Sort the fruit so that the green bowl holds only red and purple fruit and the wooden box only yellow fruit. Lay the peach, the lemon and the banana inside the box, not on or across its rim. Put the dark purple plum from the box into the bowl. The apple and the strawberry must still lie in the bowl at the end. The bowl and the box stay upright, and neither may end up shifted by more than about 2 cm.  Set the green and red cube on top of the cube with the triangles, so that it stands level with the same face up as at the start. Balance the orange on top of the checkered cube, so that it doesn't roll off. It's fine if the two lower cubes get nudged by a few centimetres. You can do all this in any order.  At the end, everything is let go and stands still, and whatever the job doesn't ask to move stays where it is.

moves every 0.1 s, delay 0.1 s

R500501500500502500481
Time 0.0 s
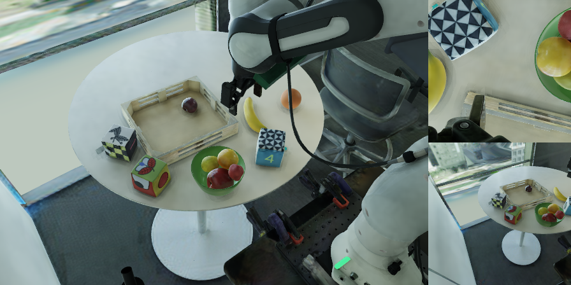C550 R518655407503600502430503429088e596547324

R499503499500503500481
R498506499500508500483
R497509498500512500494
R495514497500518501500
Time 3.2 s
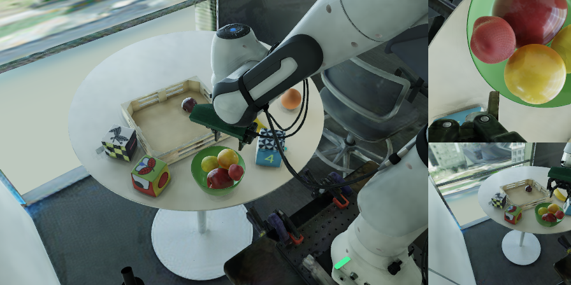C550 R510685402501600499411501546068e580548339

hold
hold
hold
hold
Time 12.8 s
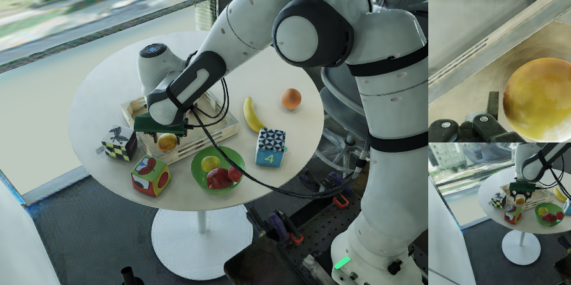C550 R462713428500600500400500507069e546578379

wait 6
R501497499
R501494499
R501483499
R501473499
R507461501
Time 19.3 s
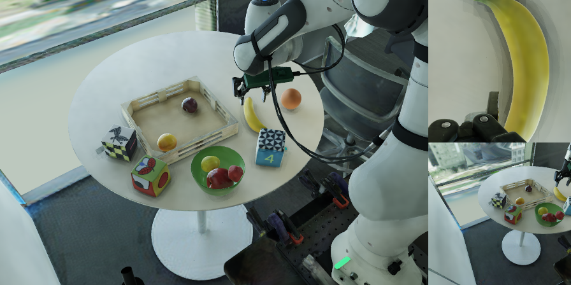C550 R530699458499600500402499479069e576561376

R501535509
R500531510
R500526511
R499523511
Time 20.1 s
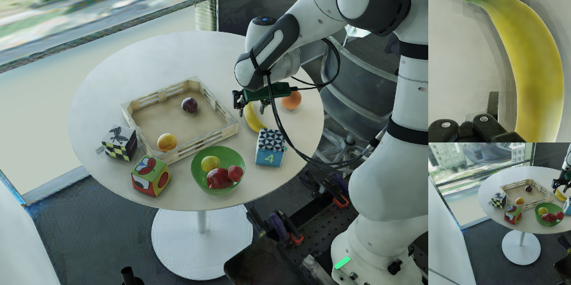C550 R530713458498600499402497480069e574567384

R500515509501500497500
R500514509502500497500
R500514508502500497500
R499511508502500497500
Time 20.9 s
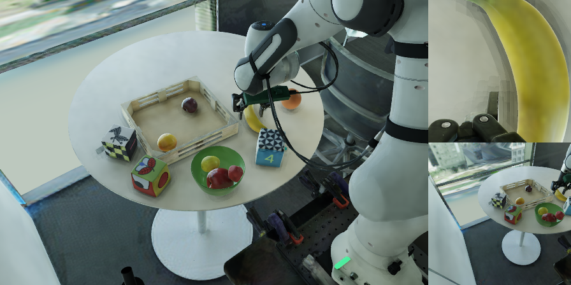C550 R530716458497600499402497480069e574569386

R501507507501500497500
R500506506
R500505504
R500503502
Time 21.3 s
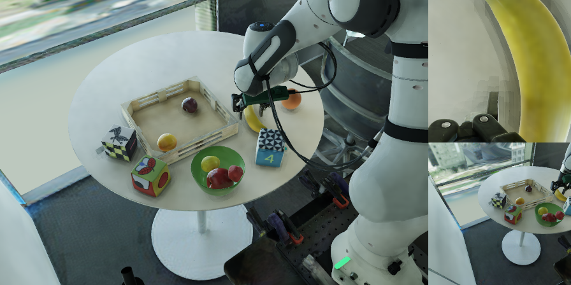C550 R530718460500600500402499479069e573570387

hold
hold
R501498499
R501498498
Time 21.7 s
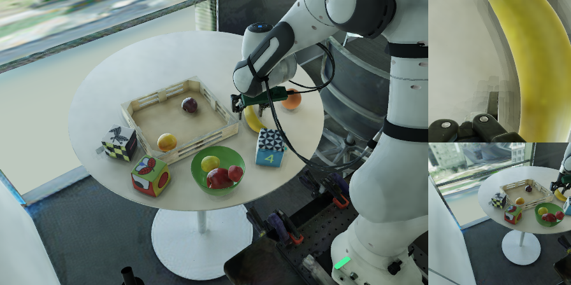C550 R530718461500600500402500480069e572571388

R501498498
R501498498
R501498498
R501498498
R501498498
R501498498500500500460
R501498498500500500460
R501498499500500500460
R501498499500500500460
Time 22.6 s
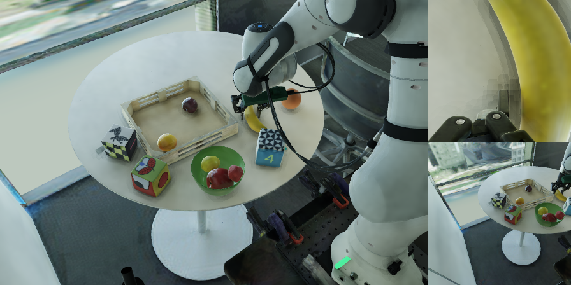C550 R530718461500600500402500480046e572571388

R501498499500500500460
R501499498500500500463
R501499498500500500466
R500499498500500500467
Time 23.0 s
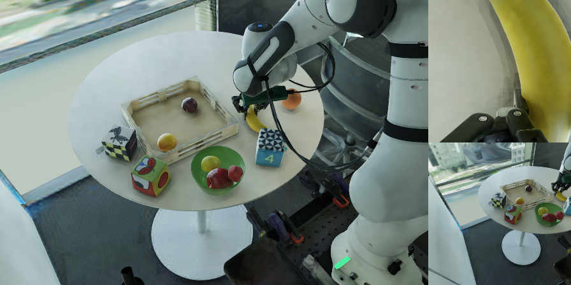C550 R530718461500600500402500480033e572571388

R500499499500500500467
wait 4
R500498500
R500495500
R500484500
R500475500
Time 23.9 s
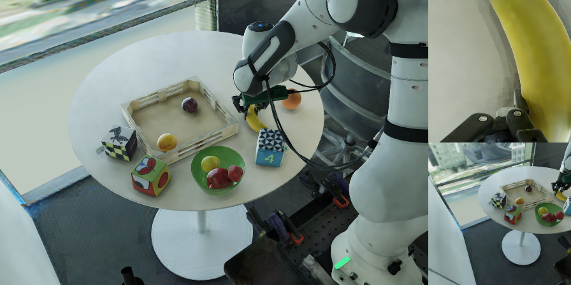C550 R530717460500600500402500480033e572570387

R496462499
R493452497
R482451494500498501490
R473454491499497502490
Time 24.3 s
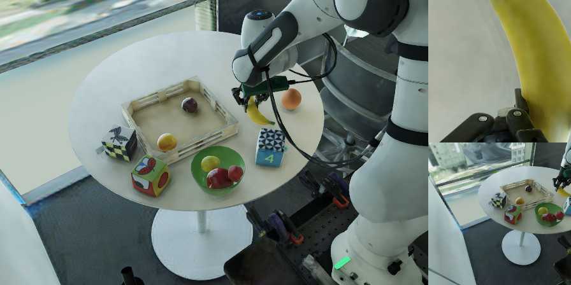C550 R530707461502600501402502479033e573566382

R462467489499496502490
R455480489498495502490
R455491491498495502490
R452499494498495502490
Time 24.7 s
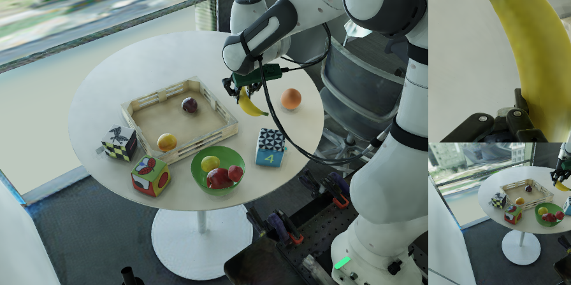C550 R521696458502600501404503474033e573561376

R450504496498495502490
R446507498498495502490
R457509501498497502490
R456510502498496502490
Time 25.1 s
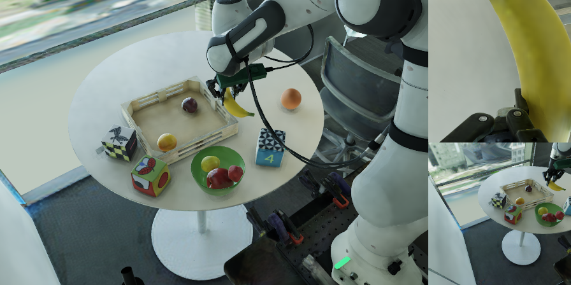C550 R508694454502600501405502468033e569562376

R455511503499495502490
R449510502499495501490
R458510503499496501490
R456510503499495500490
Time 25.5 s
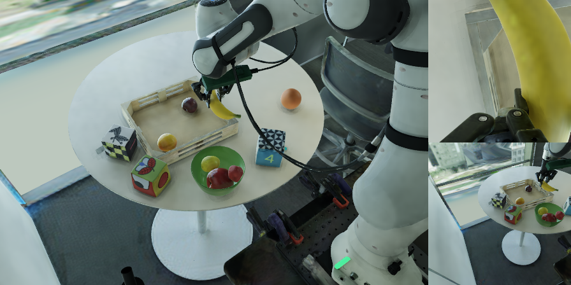C550 R497695452501600501407501464033e565565377

R454511503499495500490
R449511503499494500490
R458511504499496501490
R456515503499495501490
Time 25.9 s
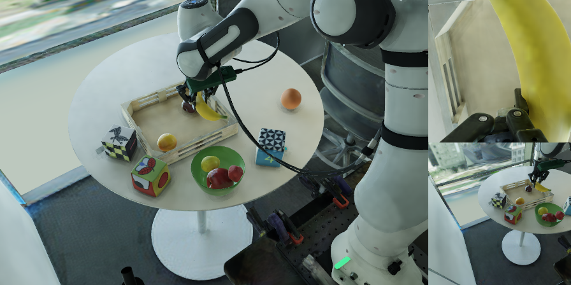C550 R486695450501600501409501459033e560568379

R455519503499495501490
R456520503499495500490
R456528503499495500490
R459533503499496500490
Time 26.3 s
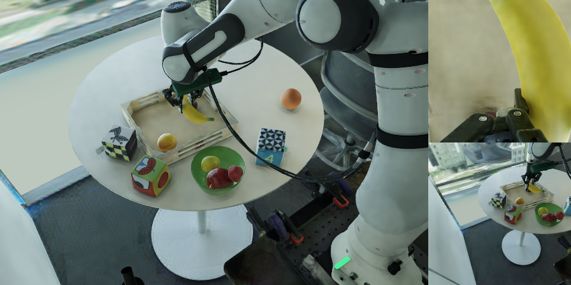C550 R474698448501600501412501453033e555573381

R467531505
R476533507
R483532508
R488531509
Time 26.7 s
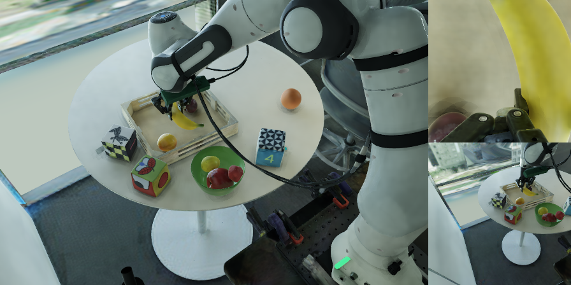C550 R468704447501600500413501451033e550579384

R489528509500499501490
R490525509
R490523509
R490521509
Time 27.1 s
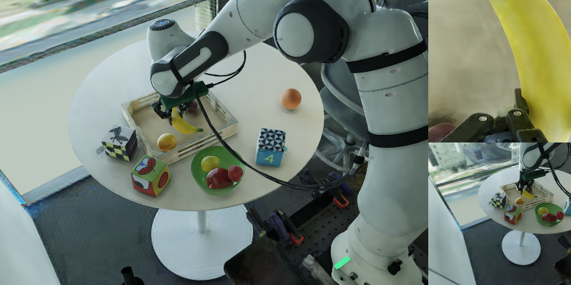C550 R467709447502600498413501451033e549582386

R489521509502500502490
R489519509502500502490
R489518509502500503490
R490518509502500503490
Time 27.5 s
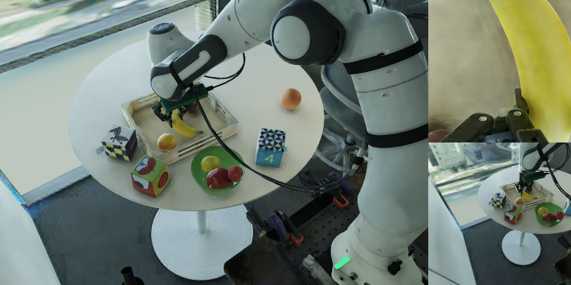C550 R467712447502600498413501451033e548584386

R490516509502500503490
R491515509
R491513509502500502519
R491512509502500502519
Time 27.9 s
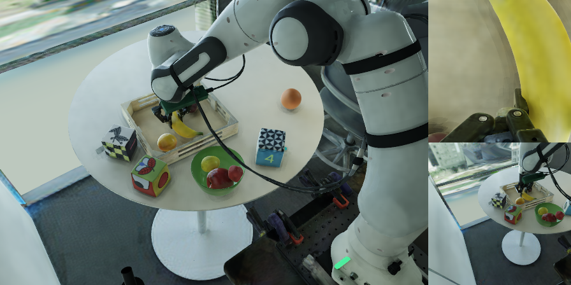C550 R467713447502600498413501451033e547585387

R490511509502500502519
R491511508502500502512
R492511507
R495510504
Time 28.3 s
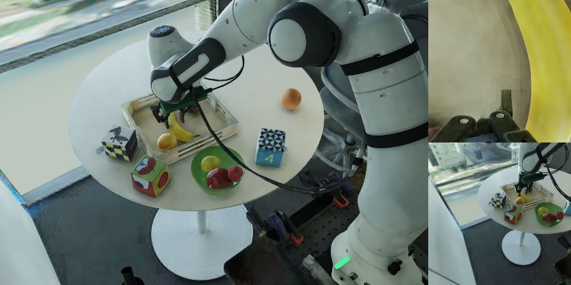C550 R466714449501600499413501451052e547586387

R497506503
R498501501
R500498501
R501496500
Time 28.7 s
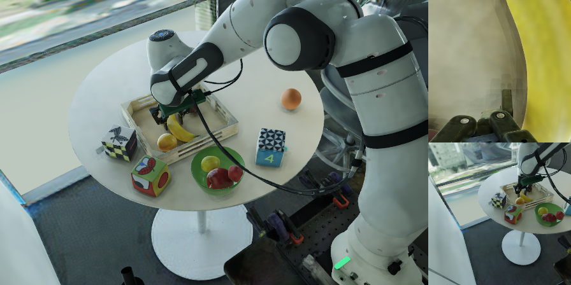C550 R464717450500600500413500451052e546588388

R501497499
R502498498
R502498498
R502498498
R503498498
R503498498
R503498498
R503498498
R503498498
R503498498
R503499498
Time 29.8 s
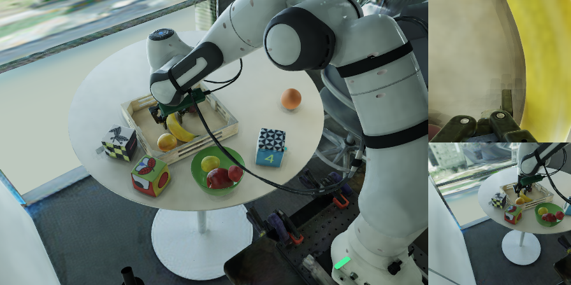C550 R464717450500600500413500451052e546588388

R502499498
R502500499
hold
hold
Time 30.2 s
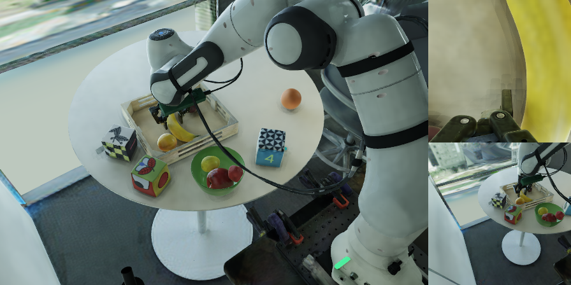C550 R465716450500600500413500451052e546587388

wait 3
R500498500
R500495500
R500486499
R500478499
R504469493
R507463486
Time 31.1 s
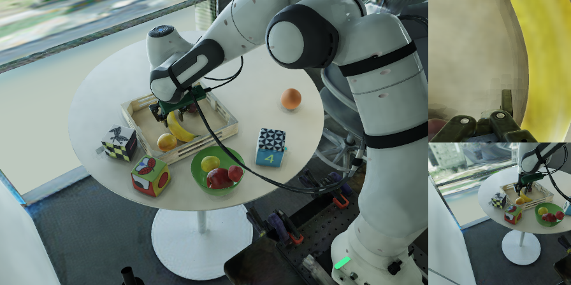C550 R465713450501600501413501451052e547585387

R515462473500499502500
R521462462
R526470454500500503519
R528477452501500504519
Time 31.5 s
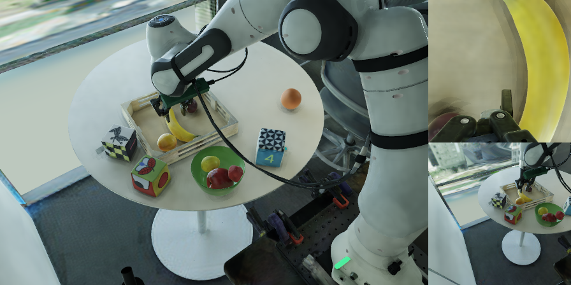C550 R469703445502600502414503450053e550576381

R527483453501500505516
R527487453502500506506
R527488455502500506500
R527488455502500506500
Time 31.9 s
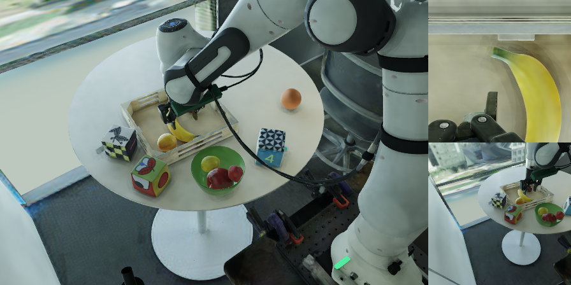C550 R477698432501600504414503449071e557566373

R518489467501500505500
R517488468502500506500
R516487467502500506500
R519487463502500506500
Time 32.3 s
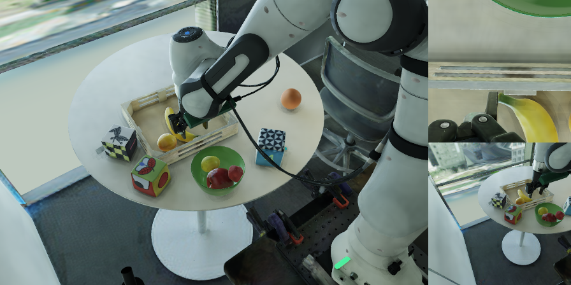C550 R485696422500600506414503448070e562559365

R513489471502500505500
R513488472502500505500
R511489474502500506500
R510491475502500506500
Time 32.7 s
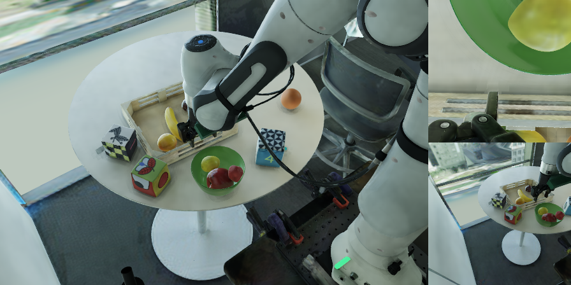C550 R491695413499600507415503448070e567554357

R508491478502500505500
R506492482502499505500
R502492485502500505500
R499493488502500505500
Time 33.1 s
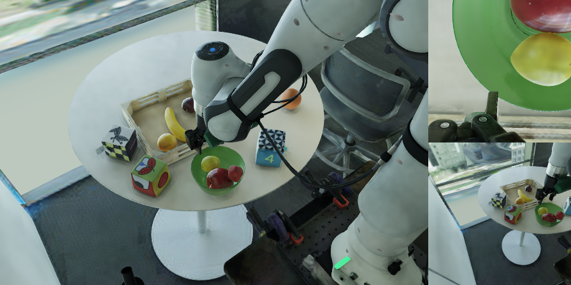C550 R496694406498600508415502448070e571551351

R497493490502500505500
R495494491501500505500
R494494492501500505500
R493495493501499505500
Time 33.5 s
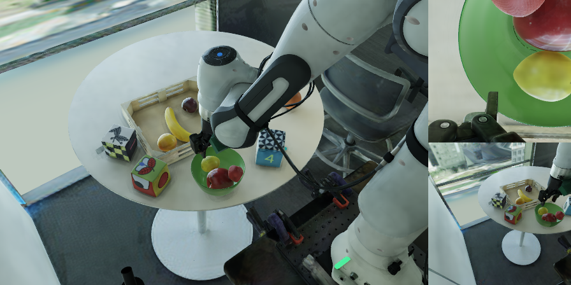C550 R499694403497600509415502448070e573550348

R492496493501499505500
R491496495501499504500
R489496497501499504500
R488495499501499504500
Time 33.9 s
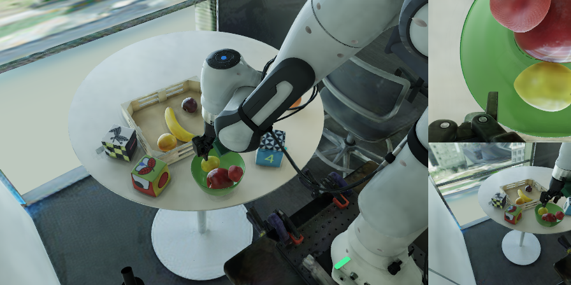C550 R501694401497600509415502448070e573550347

R487494500501499504500
R487494501501499504500
R487494501501499504500
R489495500501499504500
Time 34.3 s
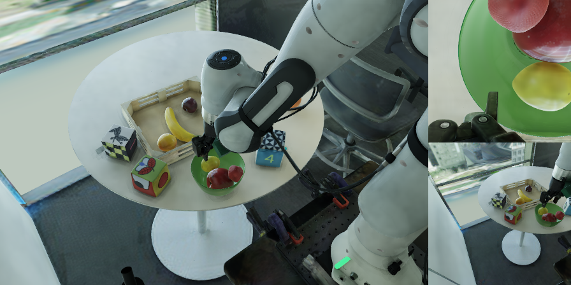C550 R500694401496599509415501448070e573550346

R492497500
R496499501
hold
hold
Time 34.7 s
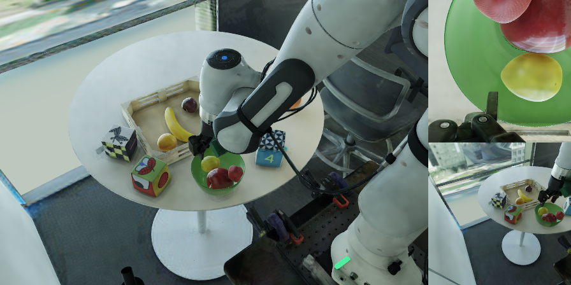C550 R497692400493599510415499448070e573550346

hold
hold
R501505501
R500509502
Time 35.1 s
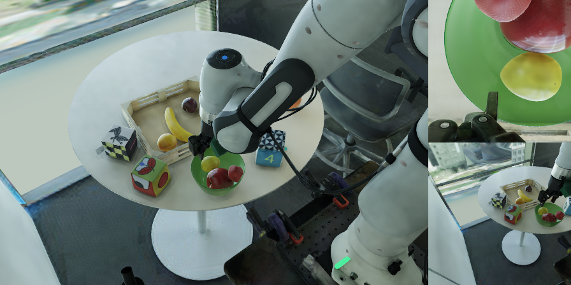C550 R497692400493599510415499447070e573550346

R500517502
R499525504
R499531505
R498534506
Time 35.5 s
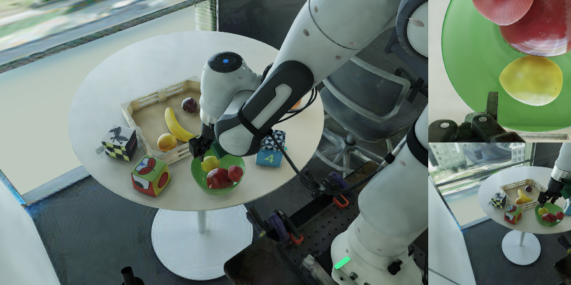C550 R497695400492599510416499446070e572550348

R497528505
R496525504
R494521505
R493519505
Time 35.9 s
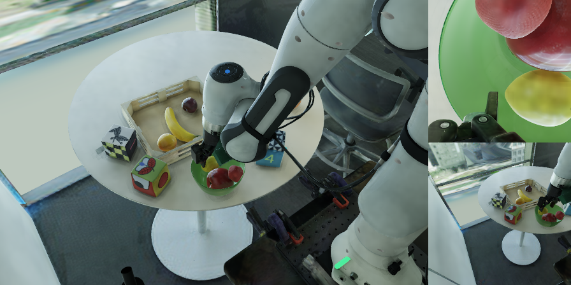C550 R498702401492599510416499446070e569553354

R493515504
R493514504
R494514504
R494515504
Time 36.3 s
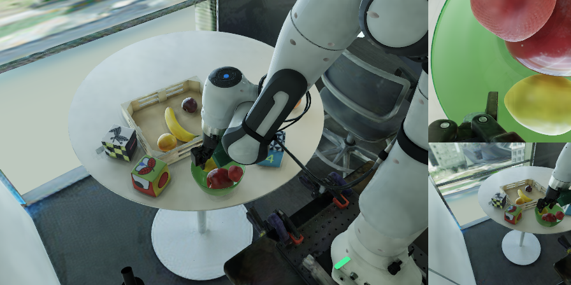C550 R498705401492599510416499446070e567554357

R495514504
R495513503
R495512503
R496510503
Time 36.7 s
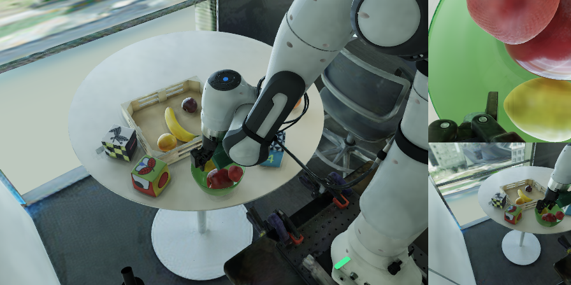C550 R497707401492599509416498446070e565555359

R496509503
R496507503
R496506503
R496506503
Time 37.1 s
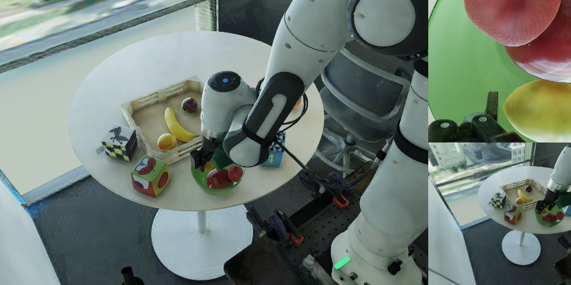C550 R497708402492599509416498446070e564556360

R496506503
R497506503
R498505502
R499503501
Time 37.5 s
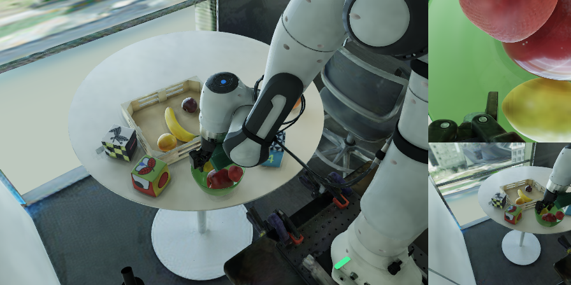C550 R496709402493599510415499447070e563556361

hold
hold
hold
R501498500
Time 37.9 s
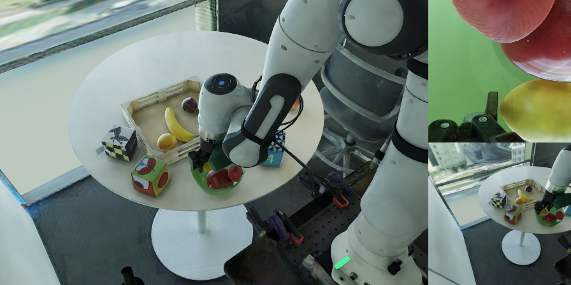C550 R496710402493599510415499447070e563557361

R501498500
R501498500
R501498500
R501498500
R501498500
R501498500
R501498500500500500460
R501498500500500500460
R501498500500500500460
R501499500500500500460
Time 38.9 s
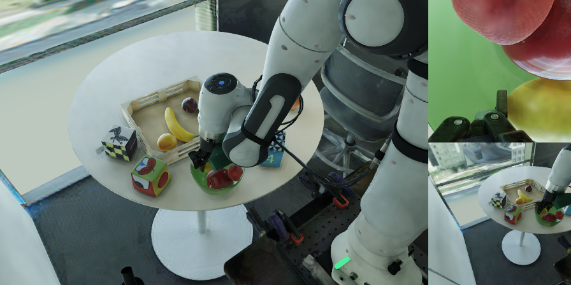C550 R496710403493599510415499447056e563557361

R502500499500500499460
R502500499500500499460
R502500499500500499460
R502500499
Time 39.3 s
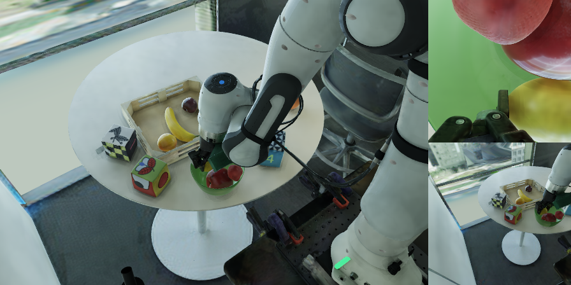C550 R496710403493599510415499447056e563557361

R502500499
R502500499
R502500499
R502499499
R502497499
R501492500
R500487500
R499474500
R498464500
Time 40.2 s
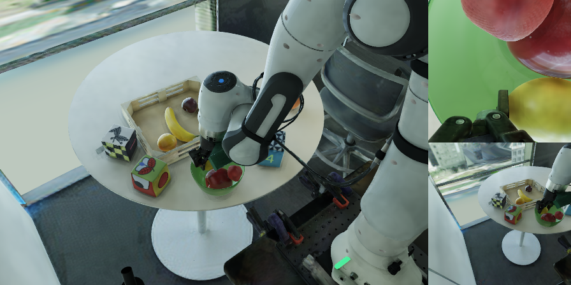C550 R496708403494599511415500447056e564556359

R498451502
R499442504
R500443513499499500490
R500448521
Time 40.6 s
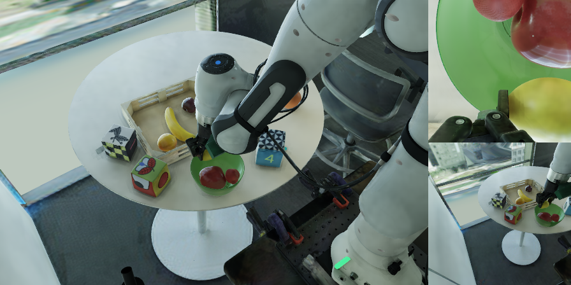C550 R495695404494599510415501448056e570552352

R498467533497498500490
R494484542496497499490
R492498539495497499490
R490511542494497499490
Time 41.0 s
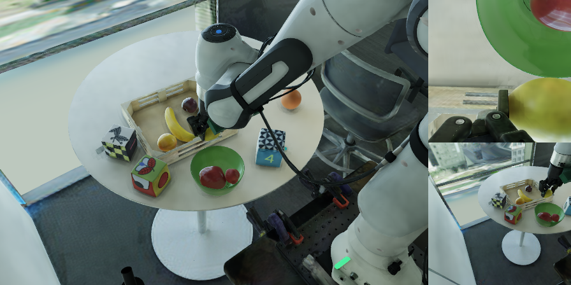C550 R497683412496599511415502447056e575549346

R487520544493497499490
R486525548493497499490
R486523542494497500490
R486526543495497500490
